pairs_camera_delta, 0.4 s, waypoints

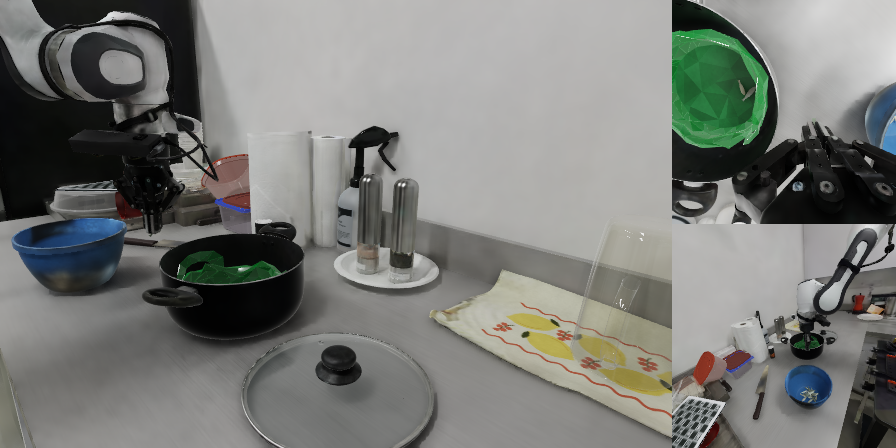R -331 4 752, -5 95 30, -98 -10 16, 6. Camera 368, 2 -96 -29

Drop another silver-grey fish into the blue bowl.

position x=-149 y=-6 z=+46 rotation rx=-0.1 ry=-6.2 rz=-3.5 grip=-6
